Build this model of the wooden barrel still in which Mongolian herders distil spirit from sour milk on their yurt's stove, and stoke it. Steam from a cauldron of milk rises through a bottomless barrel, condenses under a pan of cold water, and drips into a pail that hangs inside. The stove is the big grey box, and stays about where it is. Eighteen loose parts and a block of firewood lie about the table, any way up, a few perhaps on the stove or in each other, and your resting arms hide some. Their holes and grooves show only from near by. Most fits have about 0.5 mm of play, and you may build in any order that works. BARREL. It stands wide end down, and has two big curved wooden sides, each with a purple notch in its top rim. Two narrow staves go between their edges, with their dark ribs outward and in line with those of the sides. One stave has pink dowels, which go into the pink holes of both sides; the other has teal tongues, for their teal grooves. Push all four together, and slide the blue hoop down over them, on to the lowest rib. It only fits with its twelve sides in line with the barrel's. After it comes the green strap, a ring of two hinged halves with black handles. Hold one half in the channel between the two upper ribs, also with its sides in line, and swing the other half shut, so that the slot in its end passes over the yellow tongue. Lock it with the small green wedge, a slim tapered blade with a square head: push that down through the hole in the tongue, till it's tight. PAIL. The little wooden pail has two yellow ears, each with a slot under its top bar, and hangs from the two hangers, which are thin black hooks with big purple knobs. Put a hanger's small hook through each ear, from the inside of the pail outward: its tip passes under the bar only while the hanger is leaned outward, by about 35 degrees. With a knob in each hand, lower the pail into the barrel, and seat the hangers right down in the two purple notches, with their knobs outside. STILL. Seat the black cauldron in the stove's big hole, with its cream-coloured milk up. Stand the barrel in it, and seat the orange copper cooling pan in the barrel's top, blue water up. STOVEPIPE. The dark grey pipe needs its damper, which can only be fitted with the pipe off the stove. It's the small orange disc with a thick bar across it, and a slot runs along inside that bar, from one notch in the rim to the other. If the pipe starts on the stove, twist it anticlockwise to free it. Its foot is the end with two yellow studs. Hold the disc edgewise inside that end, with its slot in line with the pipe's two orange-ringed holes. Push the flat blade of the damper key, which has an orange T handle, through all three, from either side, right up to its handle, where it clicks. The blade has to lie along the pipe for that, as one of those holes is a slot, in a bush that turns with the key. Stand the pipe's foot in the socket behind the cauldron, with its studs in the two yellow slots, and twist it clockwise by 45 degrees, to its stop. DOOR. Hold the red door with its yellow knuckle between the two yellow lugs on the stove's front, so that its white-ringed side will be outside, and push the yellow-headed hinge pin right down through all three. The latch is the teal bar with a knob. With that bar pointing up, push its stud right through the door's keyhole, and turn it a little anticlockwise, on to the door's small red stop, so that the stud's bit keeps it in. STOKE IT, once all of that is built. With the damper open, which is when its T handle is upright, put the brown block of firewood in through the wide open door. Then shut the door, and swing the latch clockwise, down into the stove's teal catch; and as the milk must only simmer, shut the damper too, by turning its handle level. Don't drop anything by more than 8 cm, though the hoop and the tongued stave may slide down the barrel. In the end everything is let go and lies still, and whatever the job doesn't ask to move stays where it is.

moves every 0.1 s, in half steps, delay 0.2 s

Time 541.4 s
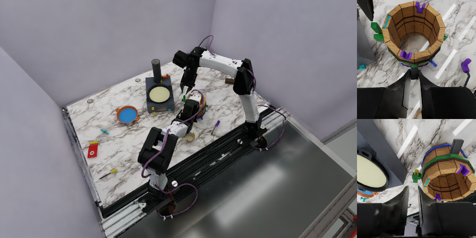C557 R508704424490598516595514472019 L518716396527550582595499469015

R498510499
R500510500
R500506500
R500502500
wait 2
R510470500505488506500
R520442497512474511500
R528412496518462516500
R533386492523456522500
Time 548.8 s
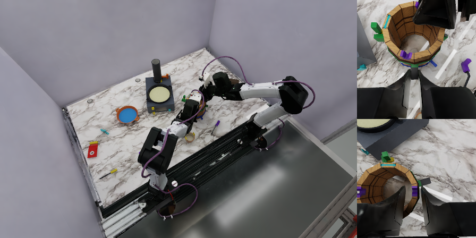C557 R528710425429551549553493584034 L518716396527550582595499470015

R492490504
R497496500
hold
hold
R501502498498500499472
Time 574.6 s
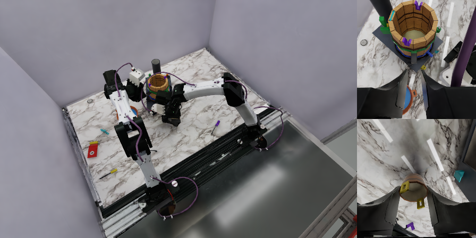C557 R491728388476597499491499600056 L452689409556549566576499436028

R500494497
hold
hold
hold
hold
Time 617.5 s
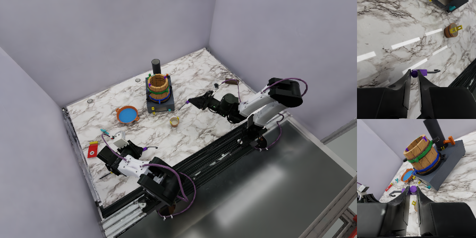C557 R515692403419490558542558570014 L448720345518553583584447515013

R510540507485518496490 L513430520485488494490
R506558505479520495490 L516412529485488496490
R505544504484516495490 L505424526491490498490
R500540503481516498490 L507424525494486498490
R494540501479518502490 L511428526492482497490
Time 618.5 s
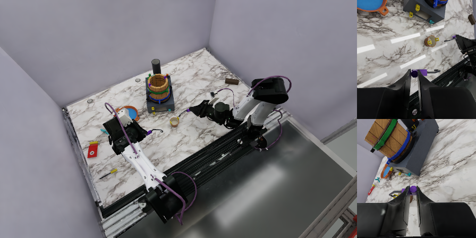C557 R517712404431511571561562549014 L456696356516561578582448525013

R479536495480516503490 L522480571515468496490
R490512500488512503490 L508508570520464497490
R495496504494508505490 L503538570521464495490
R493494502498506503490 L494524555520472497490
R492490501499506504490 L490516560524474498490
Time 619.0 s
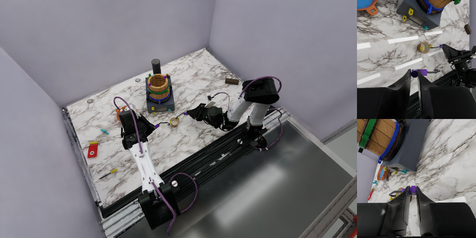C557 R514719403436519574563567538014 L465699364511561578576444533013

R492490501 L490516564530476497490
R492492501 L498534563530478497490
R496498499 L501526553525482496490
L495506554527482497490
L490488557531482498490
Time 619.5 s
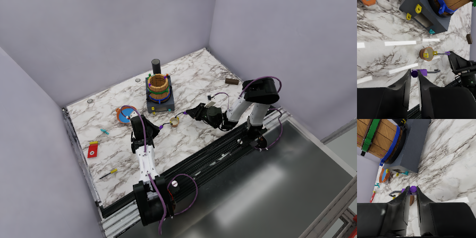C557 R513718403437518576563569536014 L469713369506559581570440539013

L493492552530486497490
L495496544524488498490
L495490541524488498490
L493480540524490501490
L493482537523490499490
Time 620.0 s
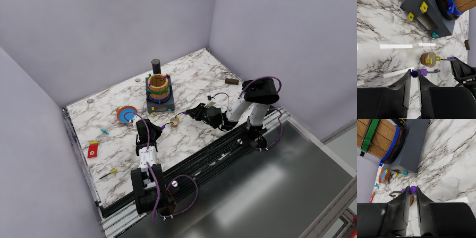C557 R513718403438518576563569535014 L470719373503554584565435539013

L493484532520490500490
L495486531517492500490
L496486529517492500490
L493482527516492502490
L492478524514492501490
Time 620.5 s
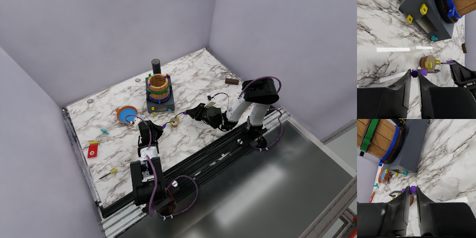C557 R513719403438518576563569535014 L471722376502550587563432537013

L492474521513494502490
L490474520513494502490
L491478518512494501490
L491478518510494503490
L492482514509496502490
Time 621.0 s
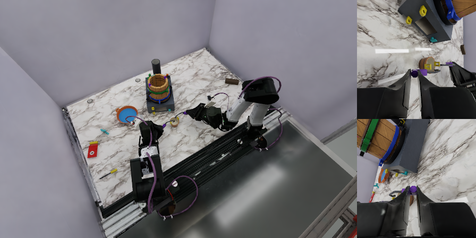C557 R513719403438518576563569535014 L471722377501547588563431536013

L494486511506498502490
L497490508
L496494505
L498496503
L499496502
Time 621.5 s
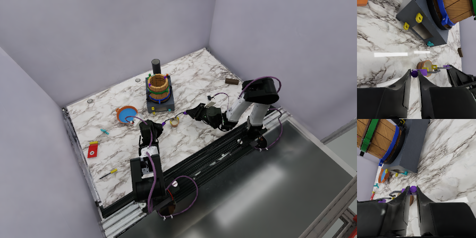C557 R513719403438518576563569535014 L470720379499544590563430535013

L499496502
L499496502
hold
L500496503
L500496503
L500496503
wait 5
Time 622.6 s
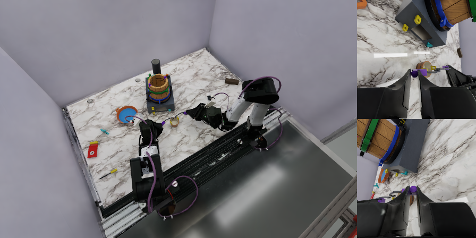C557 R513719403438518576563569535014 L470719379499543590563430534014

hold
R500502500 L501506498
R500504500500500503490 L500508500
R500506500 L498512499
R500506500504500505490 L498514499
R501502498502502507490 L498512499
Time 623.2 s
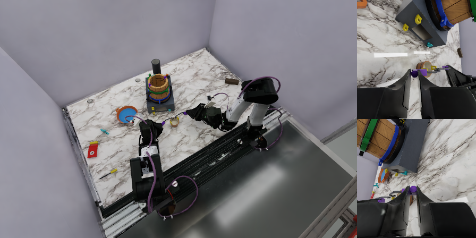C557 R513719403438518576563569535014 L470720379499544590563430535014

R504502498504502508490 L500510500502502501490
R507502500504502505490 L500512500
R511504506503504502490 L501514498
R511506506 L502516497
R512508507 L502516497
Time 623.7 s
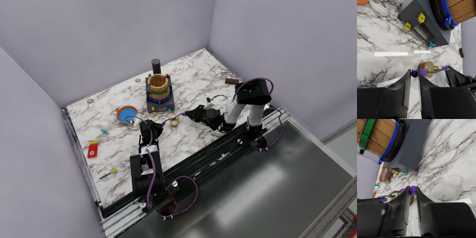C557 R511721402437516576561571536014 L470722380499545589562431536014

R511512506 L502518494
R512512504 L503520492
R512512504 L503520492
R512512504 L504520491
R512514504 L504522491
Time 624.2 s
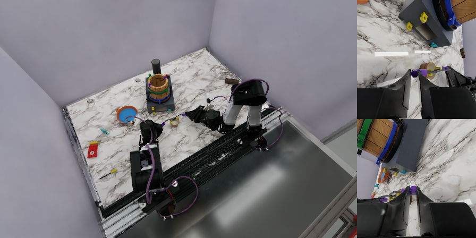C557 R511723403438515577561571535014 L470723380499545589562431536014

R510514503 L504522488
R512510504 L502518487
R510506503 L500512487
R512502504 L498510486
R512504504 L496510485
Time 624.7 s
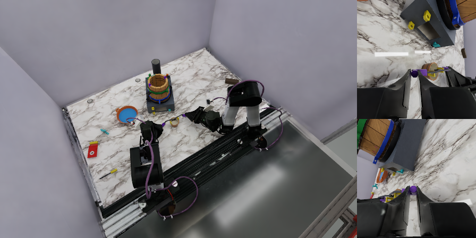C557 R511725403438515577561571535014 L470725381499545589562431536014

R512506504 L499512484
R515508504 L502514484
R515508504 L503514482
R512508504 L503516482
R506504505 L503516482
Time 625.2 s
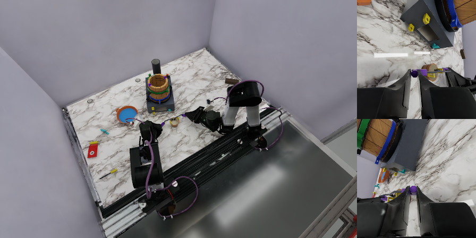C557 R512724402437514577560572536014 L469725381498544590562430535014

L504514485
L503506492
hold
hold
hold
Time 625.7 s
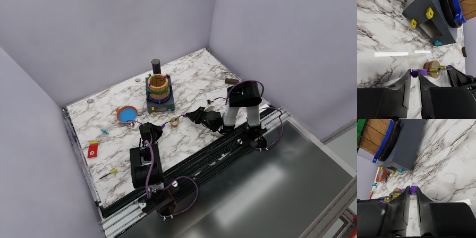C557 R512725402437515576561570536014 L470727379499544590563430535014

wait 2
L497502500
L497500500
L496500499
hold
L496500499
L498502499501502498490
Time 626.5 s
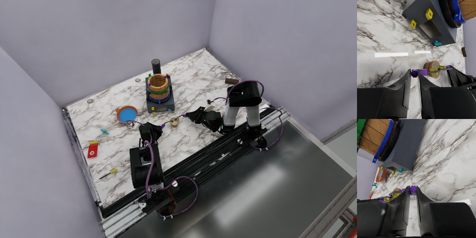C557 R512725403437515577561570536014 L469726379499544590563430534014

L500500497
hold
L502500497
L502498497
L500498497
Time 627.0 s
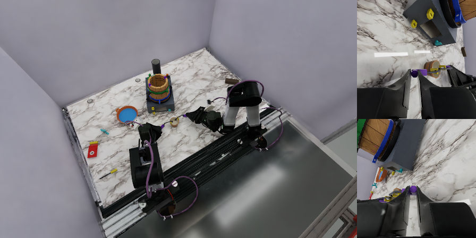C557 R513725403437515577561570536014 L469727378500544590563430534014

L498498496
L497496498
L498496496
L497494498
L496494499
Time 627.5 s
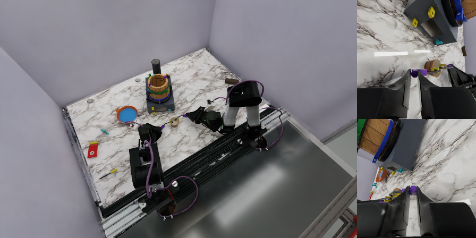C557 R513725403437515577561570536014 L469727378500544590563430534014

L494492501
L494492501
L494492501
L494492501
L494492501
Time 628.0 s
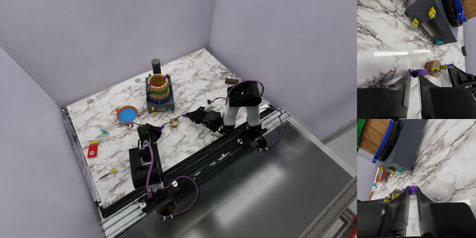C557 R513725403437515577561570536014 L468727377501544590563430534014

L496492502
L496492502
L497492500
L497494500
L499496502
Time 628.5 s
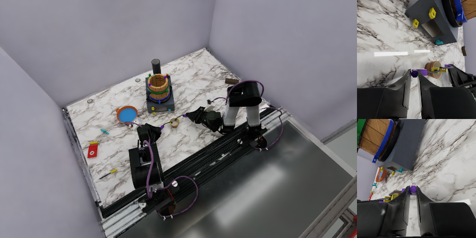C557 R513725403437515577561570536014 L468727377501544590563430534014

hold
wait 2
R501500498
R502500497
R504500495
R503500492
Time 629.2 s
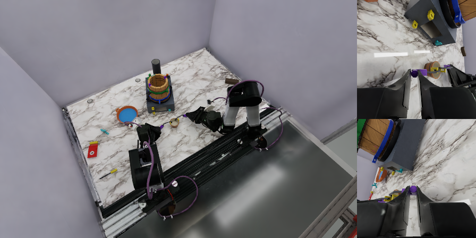C557 R513725403437515577561570536014 L468726377500543590563430533014

R503498492
R504498495
R505498494
R505496494
R504496491
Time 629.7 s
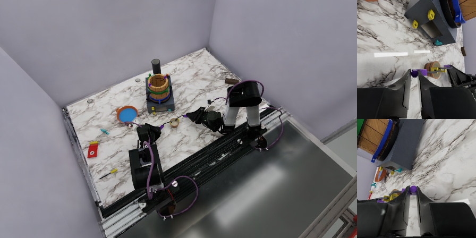C557 R513726403438516577562570536014 L468726377500543590563430534014

R504496491
R506496489
R506496489499502502490
R506496492
R506496495
R505496496
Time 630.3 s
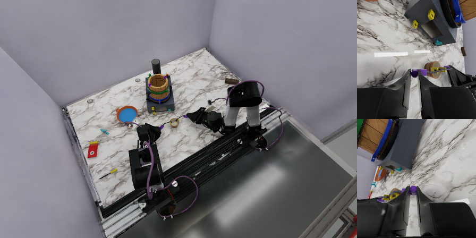C557 R514726402437516576562570536014 L468726377500543590563430534014

R506496499
R506496499
R506496499
R504496501
R505496504
R504496505
